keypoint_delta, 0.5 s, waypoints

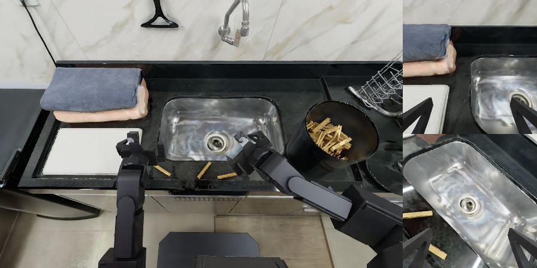R 122 630 284, -38 66 65, 72 -24 65, 99. L -192 617 311, 2 36 93, 100 -1 -2, 99. Camera 931, -1 88 47, 100 1 0

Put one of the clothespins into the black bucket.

R523512490527527484510520486 L500500500496500500504500500
